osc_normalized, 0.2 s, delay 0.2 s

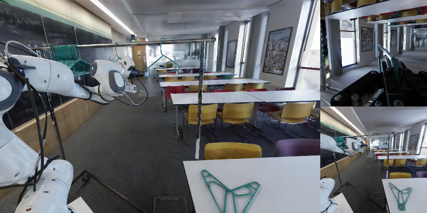R 615 176 668, 98 6 -18, -6 100 1, 9. Camera -49 -525 772, 71 64 -31, 66 -75 -3

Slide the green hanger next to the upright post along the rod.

[-0.106, 0.190, 0.000, -0.003, -0.005, 0.160, 1.00]
